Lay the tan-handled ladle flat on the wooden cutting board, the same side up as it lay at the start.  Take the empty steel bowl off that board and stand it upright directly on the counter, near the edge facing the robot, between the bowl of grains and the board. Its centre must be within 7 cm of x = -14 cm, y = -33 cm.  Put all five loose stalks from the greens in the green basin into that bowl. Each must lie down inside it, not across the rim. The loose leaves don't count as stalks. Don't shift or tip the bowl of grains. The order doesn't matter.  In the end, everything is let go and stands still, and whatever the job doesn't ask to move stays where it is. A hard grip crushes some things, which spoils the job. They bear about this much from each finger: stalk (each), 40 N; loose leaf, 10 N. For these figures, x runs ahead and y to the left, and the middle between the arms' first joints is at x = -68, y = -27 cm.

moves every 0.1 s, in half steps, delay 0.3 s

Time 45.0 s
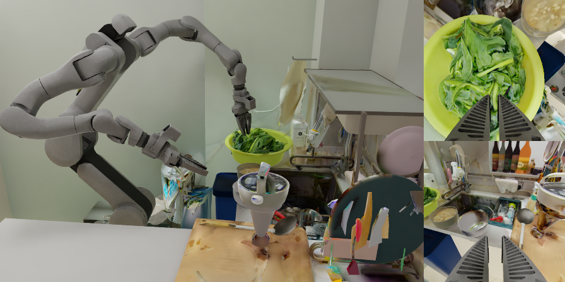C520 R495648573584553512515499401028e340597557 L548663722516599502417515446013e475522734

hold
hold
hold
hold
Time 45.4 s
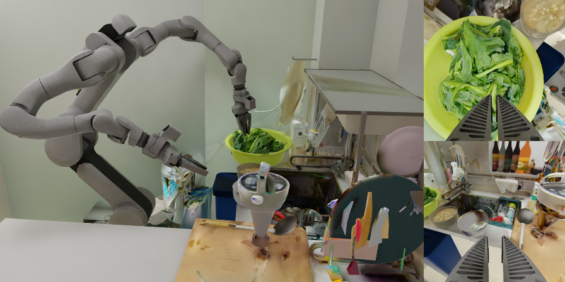C520 R495648573584553512515499401028e340597557 L547663722516599502417514446009e474522734

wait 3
L502482500
L502462500
L504452496
L503452490
L500470464498492498500
L498486440496486498500
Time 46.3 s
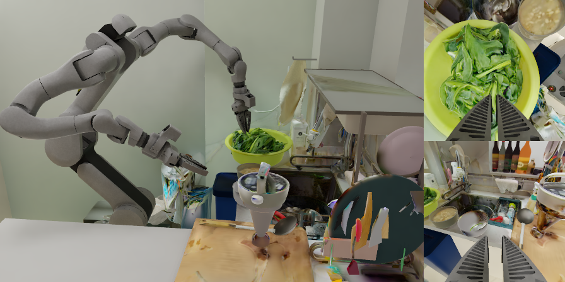C520 R495648573584553512515499401028e340597557 L547659721516599501417514446009e473520734

L491506437498486500500
L487516439498488502500
L487518439498490502500e525520485
L489516439498490500500e524520483
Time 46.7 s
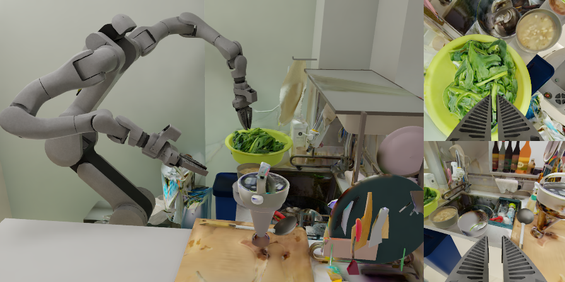C520 R495648573584553512515499401028e340597557 L548653712518598500421514441009e473518733

L484522441498488502500
L487518437498488502500
L493516436498488500500
L495514434498490500500
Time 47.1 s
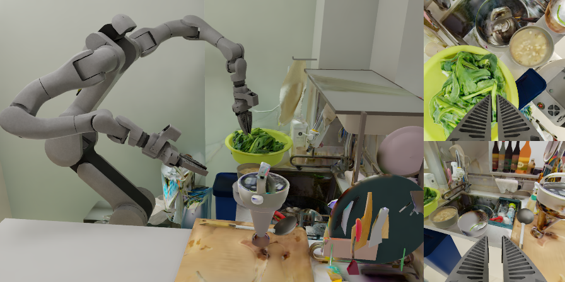C520 R495648573584553512515499401028e340597557 L546655698518598498426512434009e478521730

L497512434496490500500
L499512432496490498500
L497514432498488498500
L497512430498488498500
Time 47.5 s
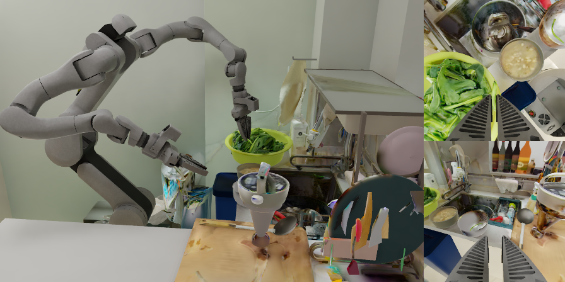C520 R495648573584553512515499401028e340597557 L545658684518598497432510428009e483522723

L497512430496490498500e521522472
L497512430496490498500e519524474
L491518435496488500500
L493516432496488500500
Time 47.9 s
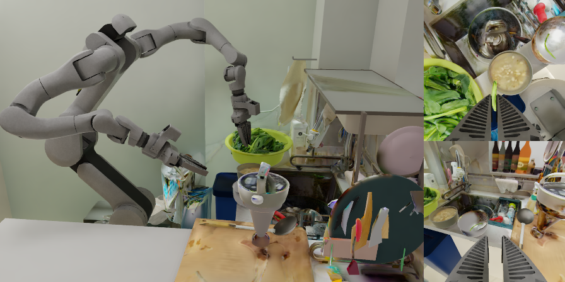C520 R495648573584553512515499401028e340597557 L544660670519598496438509422009e487524716

L497512432496488500500
L497512430498488500500
L497512430498490498500
L494514428496490498500
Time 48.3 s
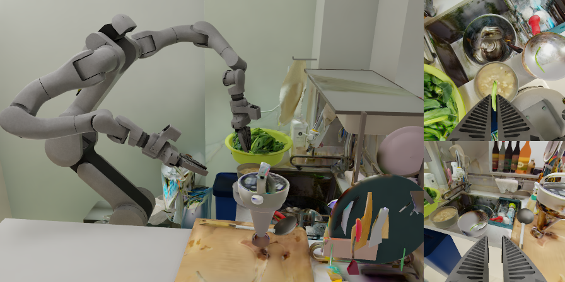C520 R495648573584553512515499401028e340597557 L543662657520598494445507417009e491527710

L494514428496488500500
L495512430496488500500
L495512430496488498500
L493514430496488498500
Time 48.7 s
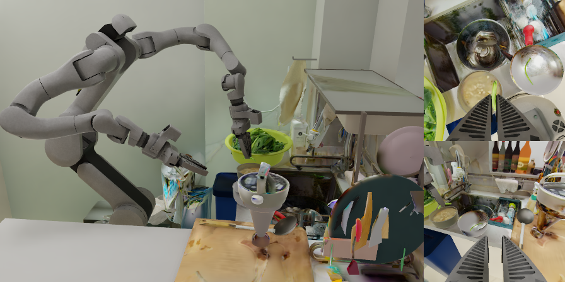C520 R495648573584553512515499401028e340597557 L542664642521597494452505412009e494530702

L492514428496490500500e506508439
L492512428496490500500e503504433
L496506426496488498500
L496508428498488498500
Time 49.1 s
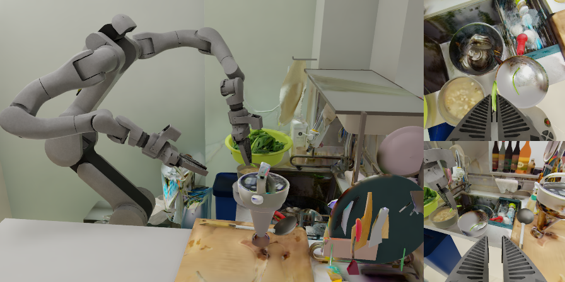C520 R495648573584553512515499401028e340597557 L541666629523597492460502409009e496533692

L493516430498488500500
L491520431496488500500
L492540447496492500500
L492558465
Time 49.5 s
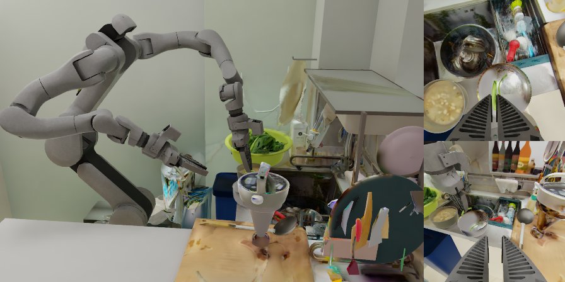C520 R495648573584553512515499401028e340597557 L541668614524597492467500405009e496535681

L494564483
L493558493
L496548498
L496528500
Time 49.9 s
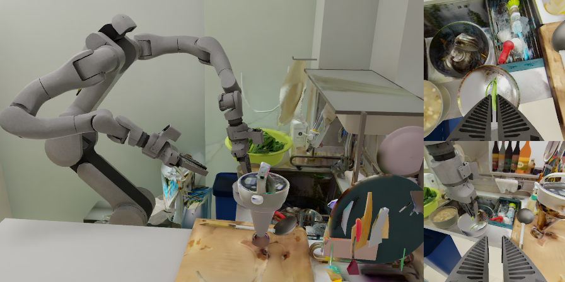C520 R495648573584553512515499401028e340597557 L540676605525596491472498404009e495542673

L498522500
L500524500
L498524500
L498520498
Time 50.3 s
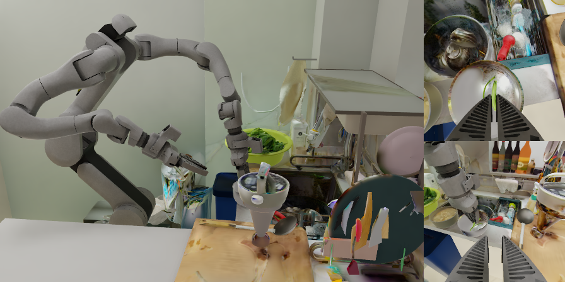C520 R495648573584553512515499401028e340597557 L539684605525596491472498404009e495548670

L500516498
L500514500
L498514500
L498512500
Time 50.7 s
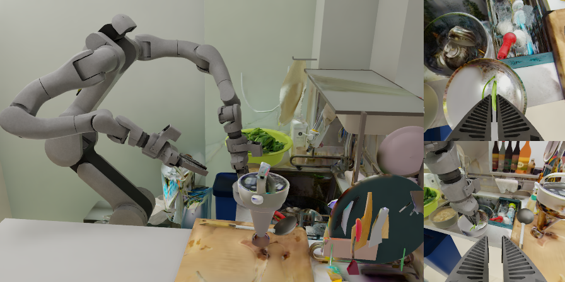C520 R495648573584553512515499401028e340597557 L540687604525596491472498404009e495550669

L498512500
L500510500
L500506500500498500512e497498490
L500504500500498500512e497496490
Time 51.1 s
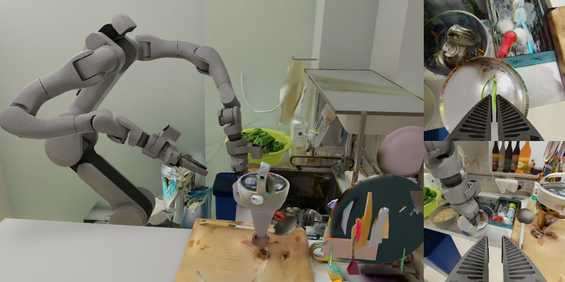C520 R495648573584553512515499401028e340597557 L539690604525596491472498404009e495552668

L502496496500500500508
hold
hold
hold
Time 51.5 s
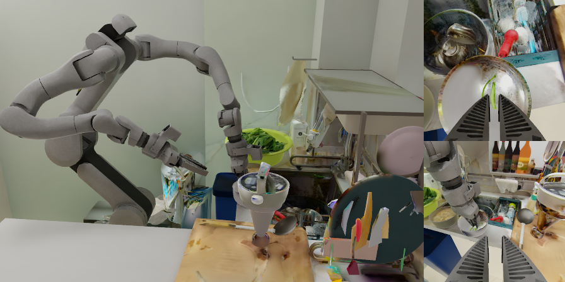C520 R495648573584553512515499401028e340597557 L540691605525596491472498404019e494552667

hold
hold
hold
hold
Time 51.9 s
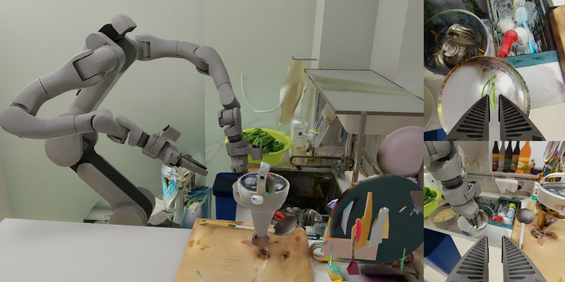C520 R495648573584553512515499401028e340597557 L540691604525597491472498404019e494551667

L501454506
L501406510
L509394525500494496500
L511408543499488494500
L512442559497478492500
L513470569495472492500
L508490576497470492500
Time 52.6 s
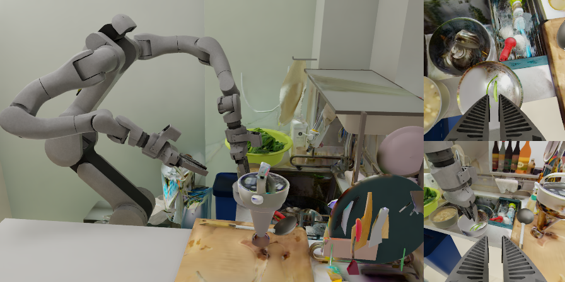C520 R495648573584553512515499401028e340597557 L539675608525596492475499403019e496541674

L508492576497468492500
L508492572495470492500
L508494574495470492500
L508494576497470492500
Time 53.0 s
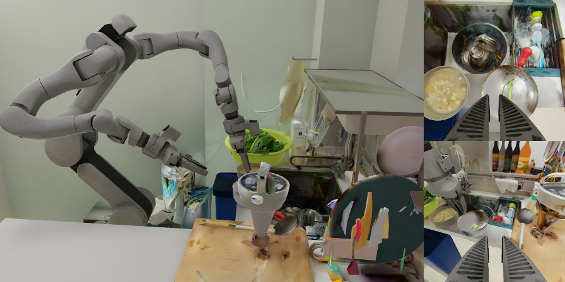C520 R495648573584553512515499401028e340597557 L540670621531595495493497400019e496536687

L508492574497470492500
L510492573497470490500e494490535
L510492573497470490500e491488531
L509488567495470492500
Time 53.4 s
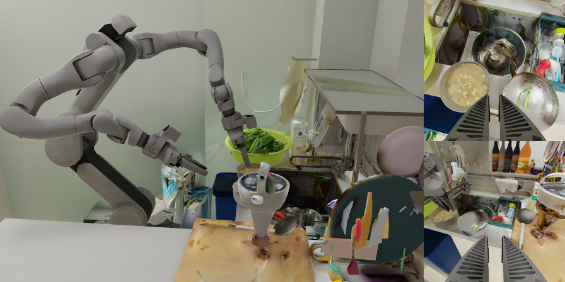C520 R495648573584553512515499401028e340597557 L540669636536593500514495401019e496535697

L507490570495470492500
L504494574497470492500
L506494574497470492500
L508492572497470492500
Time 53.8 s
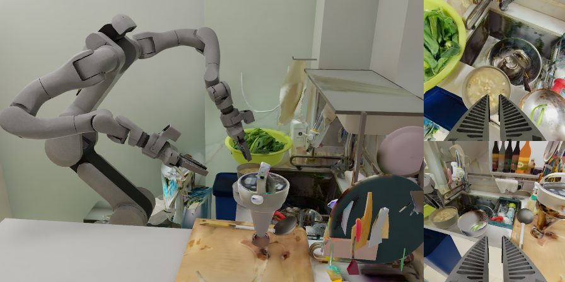C520 R495648573584553512515499401028e340597557 L541668650541591506534491406019e494534704

L506492572497470492500
L506494572497472490500
L506494574497472490500e489500527
L504494572497470492500e489500525
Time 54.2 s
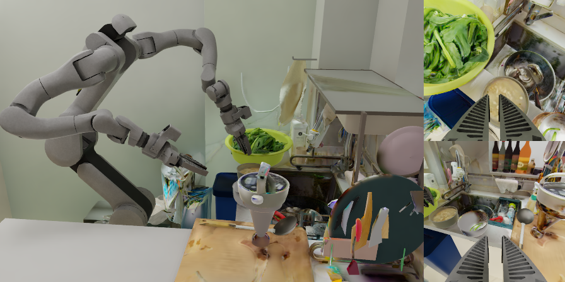C520 R495648573584553512515499401028e340597557 L542667664543589513552487416019e492535711

L507490570495470492500
L503494566495472492500
L500500558497476494500
L499500546498482496500
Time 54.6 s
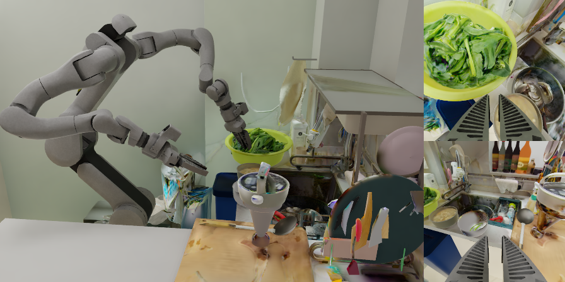C520 R495648573584553512515499401028e340597557 L543666679545587521567482428019e490536717

L497502526500490498500
L496500523500490498500
L498500522498490498500
L496502523498490498500
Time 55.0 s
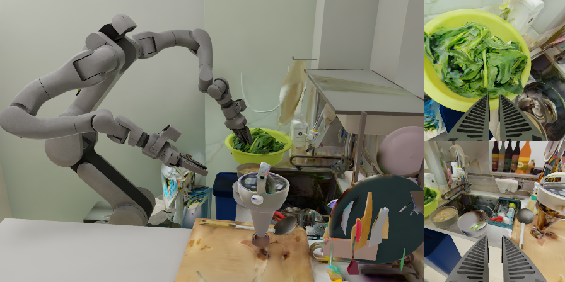C520 R495648573584553512515499401029e340597557 L544665689545586526576478439019e488537722

L498500518500492498500
L498500514
L497502512498494500500
L499500512
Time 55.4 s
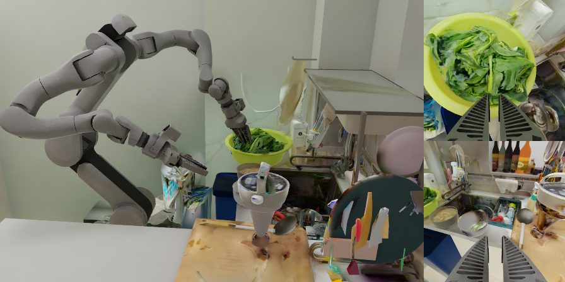C520 R495648573584553512515499401029e340597557 L544665693545585528579477444019e487538723

L501500512500496498500
L501500512500494498500
L501498508
L500500504
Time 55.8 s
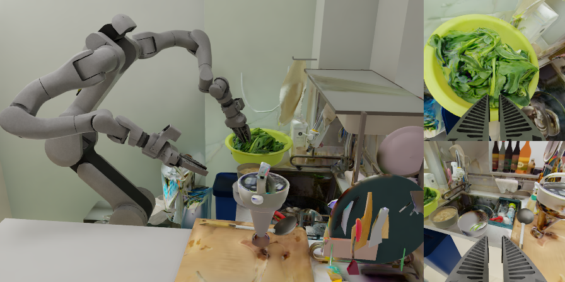C520 R495648573584553512515499401029e340597557 L544665695544585529581476446019e486538725

hold
hold
hold
hold
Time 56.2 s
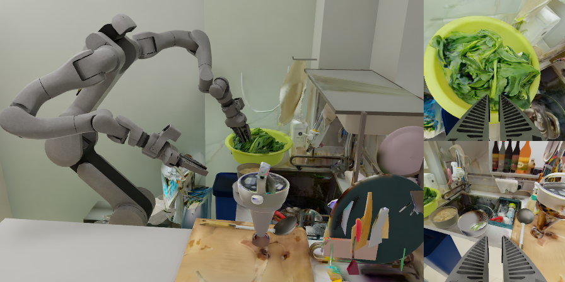C520 R495648573584553512515499401029e340597557 L544665696544585530582476448019e486539725

L507516507
L513530513
L507528509
L505524508
L509522505
L507522505
L504516504
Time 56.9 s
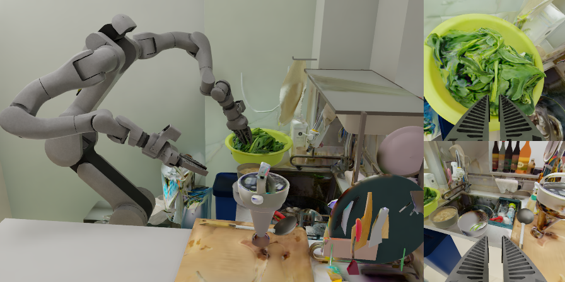C520 R495648573584553512515499401029e340597557 L546669698544585530582475449019e487542725

L504514502
L504512500
L502512500
L502512500
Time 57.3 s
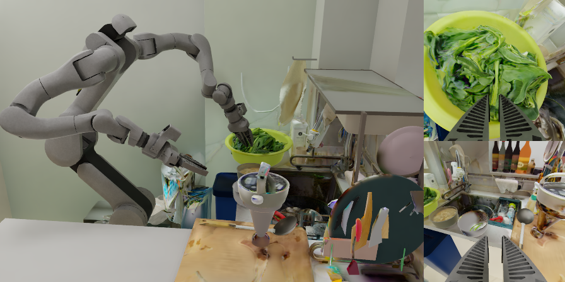C520 R495648573584553512515499401029e340597557 L548672700544585530582475449019e487544725

L504512500
L504512500
L502508500e498514504
L500504498e497512506
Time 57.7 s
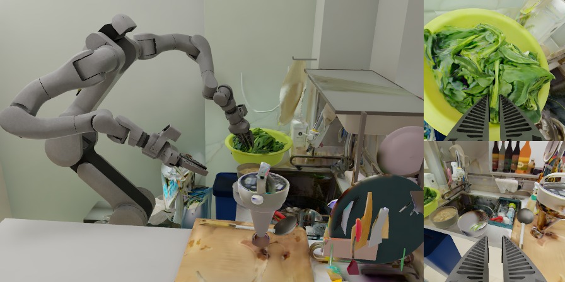C520 R495648573584553512515499401029e340597557 L549674700544585530582475449019e487545725

L496506502
L498504500500500500494
L498502500500500500494
L498500500500500500490
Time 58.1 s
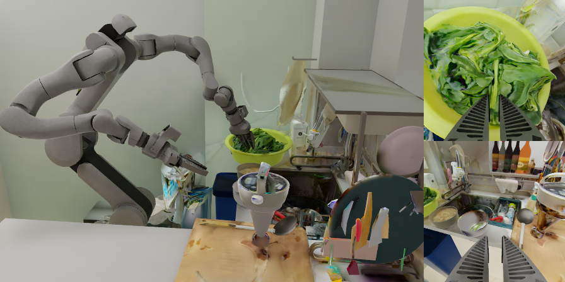C520 R495648573584553512515499401029e340597557 L549675700544585530582475449019e487547725

L498500500502500502493
hold
hold
hold
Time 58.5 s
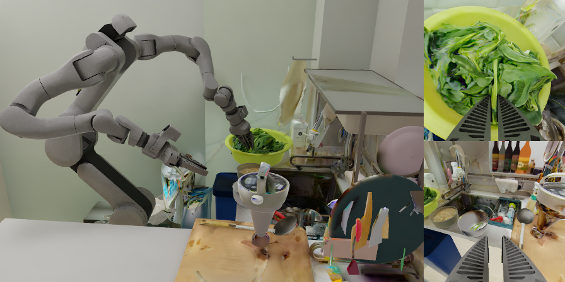C520 R495648573584553512515499401029e340597557 L549676700544585530582475449010e487547725

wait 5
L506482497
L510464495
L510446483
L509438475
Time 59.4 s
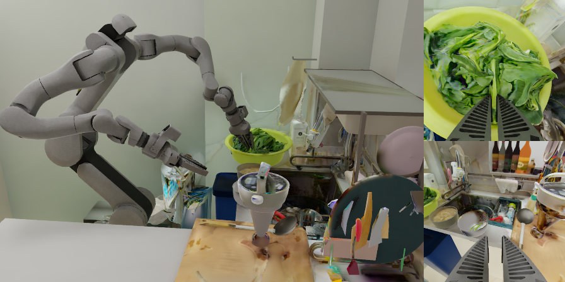C520 R495648573584553512515499401029e340597557 L549675700543585531582476449009e487546725

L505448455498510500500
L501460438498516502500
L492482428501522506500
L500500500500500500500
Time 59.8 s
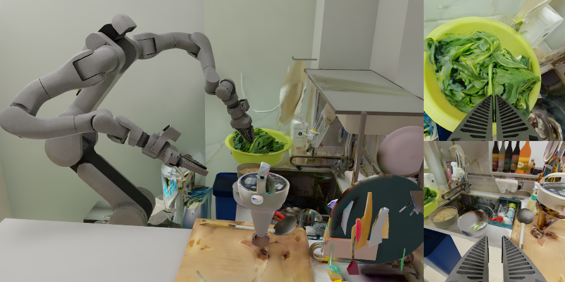C520 R495648573584553512515499401029e340597557 L550666697543585531582477448003e487541724

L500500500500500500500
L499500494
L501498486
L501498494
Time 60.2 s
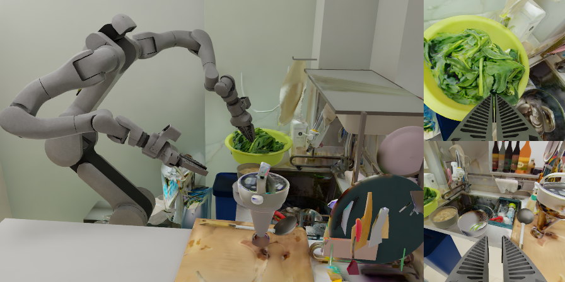C520 R495648573584553512515499401029e340597557 L549663691543586528579478443003e487538722

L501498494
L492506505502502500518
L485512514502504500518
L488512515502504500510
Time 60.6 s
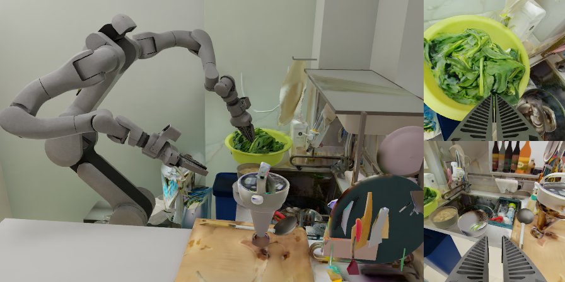C520 R495648573584553512515499401029e340597557 L549663691543586528579479442003e488538722

L497504508e502490496
L499504506e503490492
L500500504502502498500
L497504506
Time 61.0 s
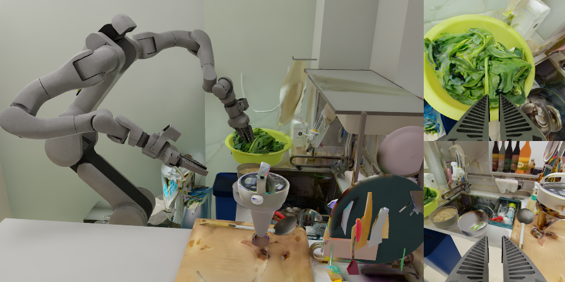C520 R495648573584553512515499401029e340597557 L546665693543586528578481441020e487538723

L497504506
L499504506502502498500
L499502506
L498502504
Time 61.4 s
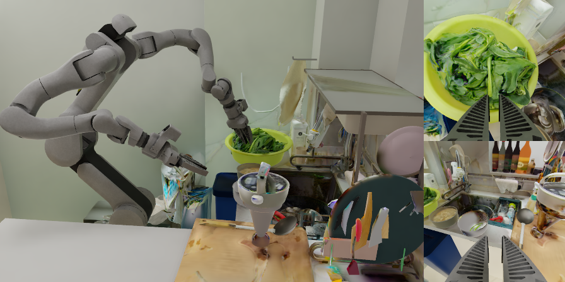C520 R495648573584553512515499401029e340597557 L545666695543586529578481440020e487537722

L500502504500502498500
hold
L504498500
L504498498
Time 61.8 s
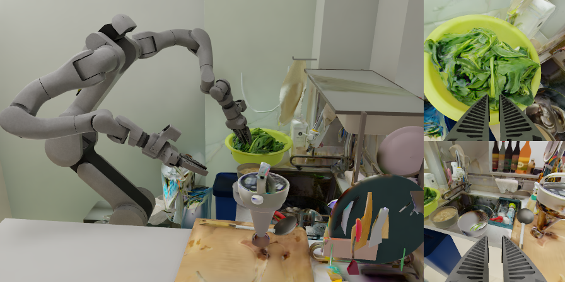C520 R495648573584553512515499401029e340597557 L544667696543585529577482439020e487537723

L504498498
hold
hold
hold
hold
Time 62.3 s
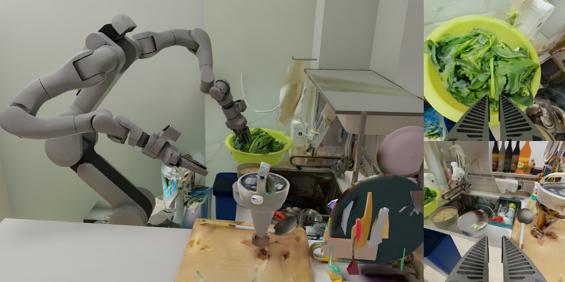C520 R495648573584553512515499401029e340597557 L545667696544585529577481439020e487538723

L507514505
L511526511500498500500
L510530515500496500500
L503524512
L501520508
L503518506
L503516506
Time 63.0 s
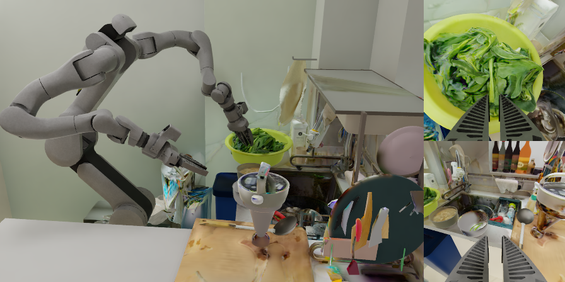C520 R495648573584553512515499401029e340597557 L547671698545584529577480439020e487540723

L500514504
L500514504
L500514504
L500512504
